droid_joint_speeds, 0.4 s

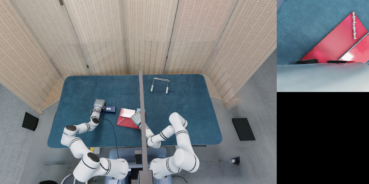R joints 72 -105 11 -104 -19 82 -77, 359 6 78, -3 21 -98, 81 57 10, 17, tips -13 98 108, -33 119 134, -34 87 88, -48 86 75, -63 84 62. L joints -46 -88 -22 -67 22 35 38, 507 285 25, -10 -27 -96, 99 -12 -7, 49, tips 10 97 119, 29 137 138, 35 91 91, 42 91 65, 60 93 55. Camera -105 12 1300, 52 -3 -85, -3 -100 1

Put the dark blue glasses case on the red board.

[0.00, 0.00, 0.00, 0.00, 0.00, 0.00, 0.00, 0.78, 0.000, 0.000, 0.000, 0.000, 0.000, 0.000, 0.000, 0.000, 0.000, 0.000, 0.000, 0.000, 0.000, 0.000, 0.000, -0.08, 0.30, 0.03, -0.38, -0.29, 0.10, 0.13, 1.00, 0.000, 0.000, 0.000, 0.000, 0.000, 0.000, 0.000, 0.000, 0.000, 0.000, 0.000, 0.000, 0.000, 0.000, 0.000]
